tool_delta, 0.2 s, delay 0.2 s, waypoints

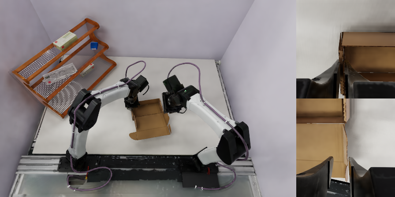R 140 830 432, -17 92 35, 98 12 17, 27. L -53 924 493, -7 96 26, 98 2 20, 8. Camera 969, 4 85 52, 100 -5 0

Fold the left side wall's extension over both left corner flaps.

R500505504508498503499 L495498504501498500492
